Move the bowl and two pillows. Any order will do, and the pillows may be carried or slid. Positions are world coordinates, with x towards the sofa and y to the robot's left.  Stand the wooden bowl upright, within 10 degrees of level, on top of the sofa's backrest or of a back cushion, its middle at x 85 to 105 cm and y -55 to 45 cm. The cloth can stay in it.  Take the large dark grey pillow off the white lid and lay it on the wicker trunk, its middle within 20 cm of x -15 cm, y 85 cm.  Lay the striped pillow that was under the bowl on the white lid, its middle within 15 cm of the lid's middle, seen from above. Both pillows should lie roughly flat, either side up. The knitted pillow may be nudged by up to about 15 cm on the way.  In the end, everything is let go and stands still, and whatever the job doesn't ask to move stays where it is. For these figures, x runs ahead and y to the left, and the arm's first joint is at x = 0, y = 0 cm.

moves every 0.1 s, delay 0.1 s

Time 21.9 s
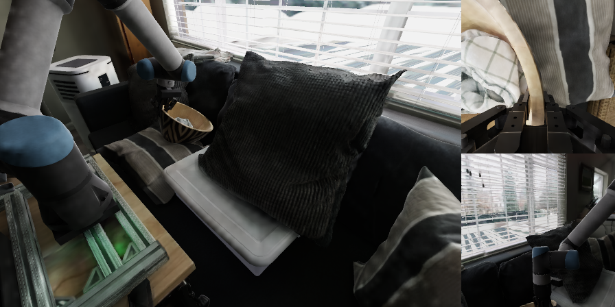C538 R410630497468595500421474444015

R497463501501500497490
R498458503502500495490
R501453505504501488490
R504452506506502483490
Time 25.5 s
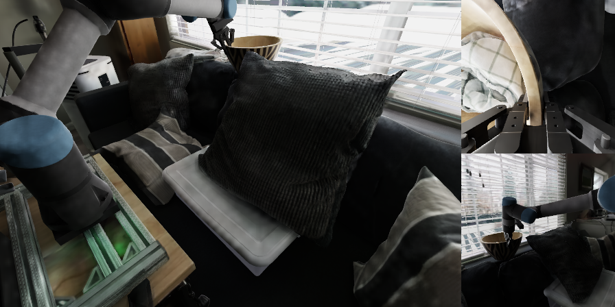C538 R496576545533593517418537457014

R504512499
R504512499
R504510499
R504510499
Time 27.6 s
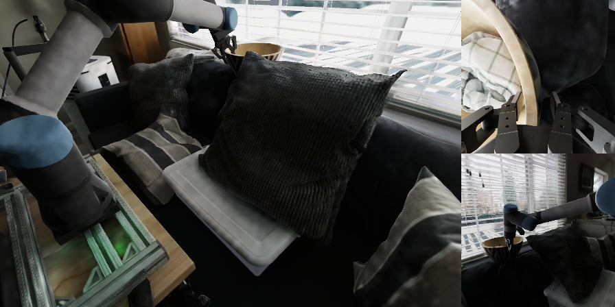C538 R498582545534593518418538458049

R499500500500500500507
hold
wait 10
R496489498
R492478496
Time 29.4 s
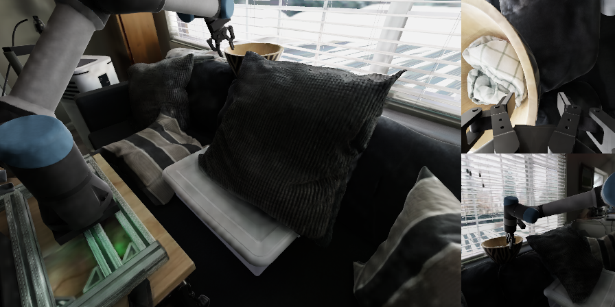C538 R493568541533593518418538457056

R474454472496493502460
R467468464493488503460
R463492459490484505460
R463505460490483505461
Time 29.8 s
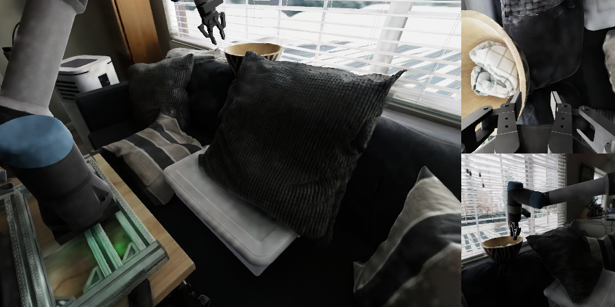C538 R482555529529595514422532445024

R464515461489482505476
R463515461489482505487
R464515461489482505500
R464515461489482506500
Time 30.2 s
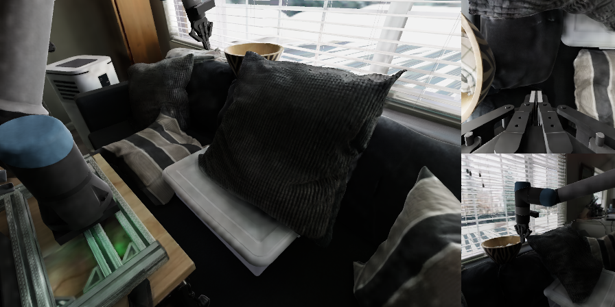C538 R470561515521598506435518426001

R464515461489482506500
R464515461489482506499
R464515461489482505499
R464515461489482505499
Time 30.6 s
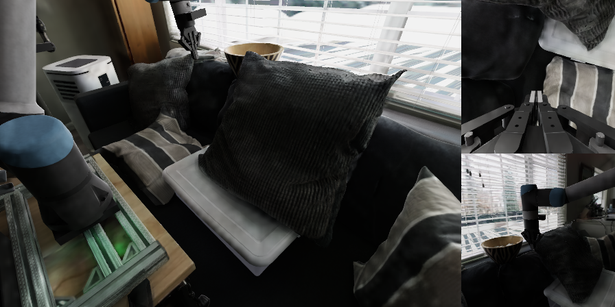C538 R457568501514599495453503412001

R464515461489482505499
R465515460489482505499
R465516460489482505499
R465516460489482505499
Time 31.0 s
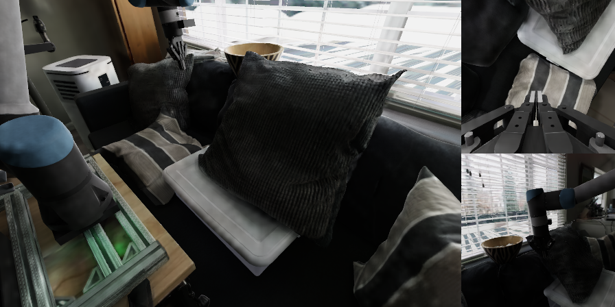C538 R444574486510598484475487404001

R465519458489481505499
R466521456490481505499
R466527453491481504499
R466530452491481503499
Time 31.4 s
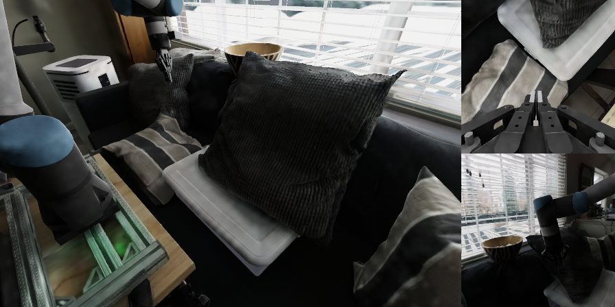C538 R431582471509596474499474403001

R468535451493481502499
R470537451494482502499
R473541452497484502499
R474543453497485502499
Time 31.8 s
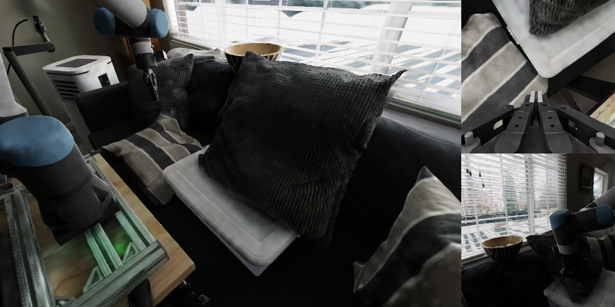C538 R420596453512594468521466408001

R478543456499487501499
R480541459499487501499
R486531470500491501499
R490522478500493501499
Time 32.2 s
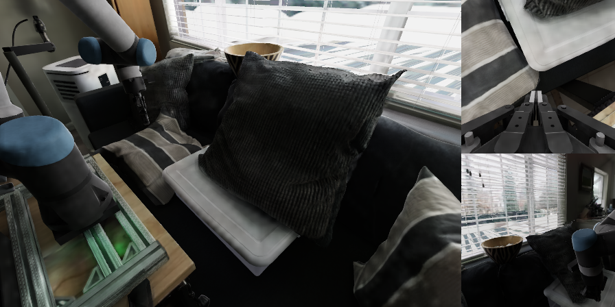C538 R412611438516594470536466413001

R496510490500497500499
R498505495
hold
hold
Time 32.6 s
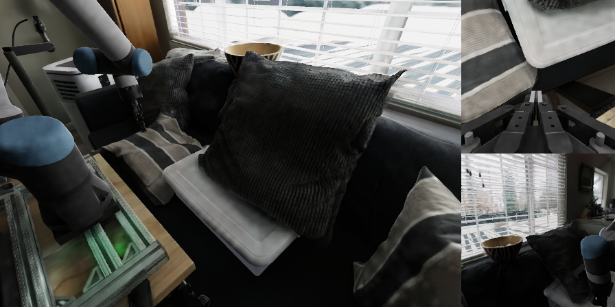C538 R411614435516594470538466414001

hold
R501511494
R502522489500498499499
R504539479501497499499
R505549474501496498499
R505556469501496498499
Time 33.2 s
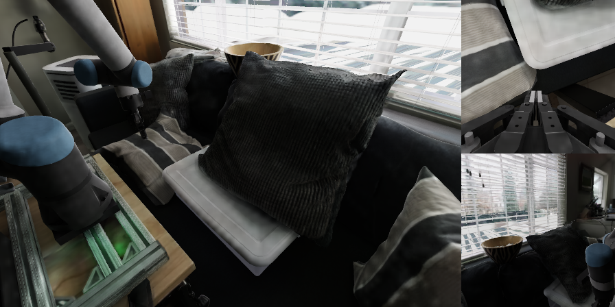C538 R412625429518594472540467415001

R505557469501495498499
R505556469501496498499
R505556470501496498499
R505547477501497499499
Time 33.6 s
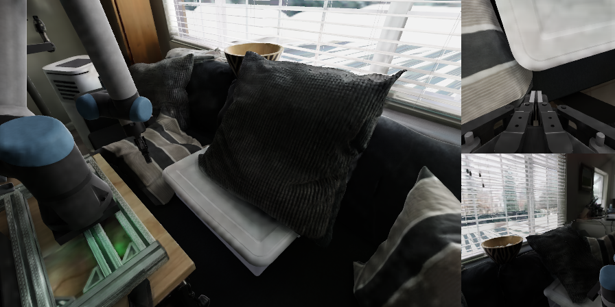C538 R413646418523594474544467416001

R505539483
R504531490
R503530492
R504529495
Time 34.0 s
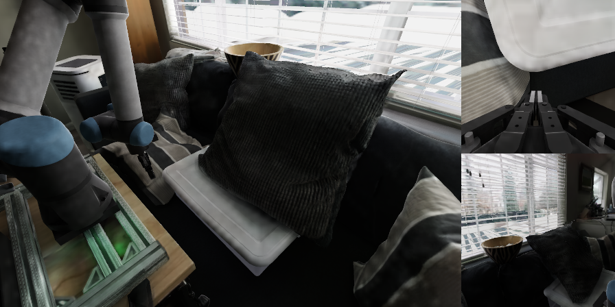C538 R415659413523594475545467417001

R505530496
R505530497
R505529497
R499520503
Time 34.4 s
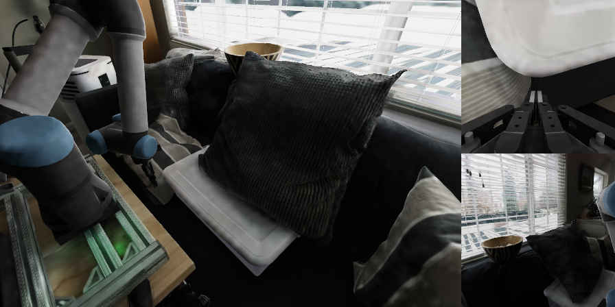C538 R416670412523594475545467417001

R494512507
R488504511
R486502512
R478500511500504500499
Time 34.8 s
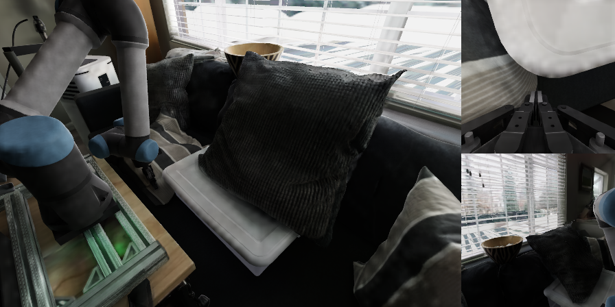C538 R413673414523594475545467417001

R472500510500507500499
R468500509501511500499
R468500510501512500499
R469500511501516500499
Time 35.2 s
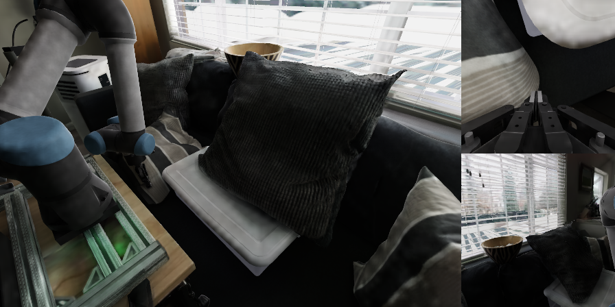C538 R403673417522594472535466413001

R469500513501519500499
R469500515501522500499
R469499516502521500499
R470499518501519500499
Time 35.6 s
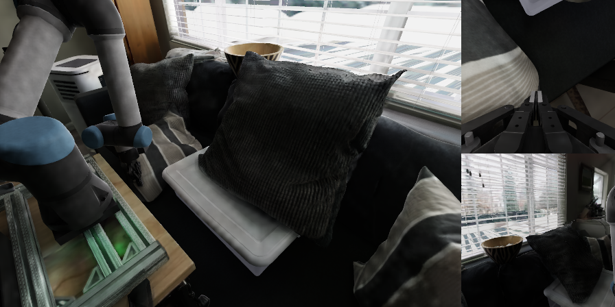C538 R393673421516593468512466407001

R470499519501516500499
R471499522501514501499
R471499521502513501499
R472499522501512501499
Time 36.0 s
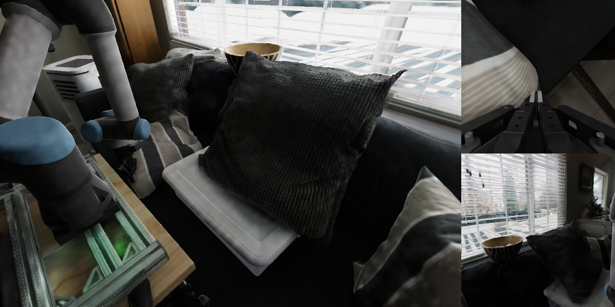C538 R383673427510594466495467406001

R472499522501510500499
R472499524501507501499
R472499524501506501499
R475499522501505501499
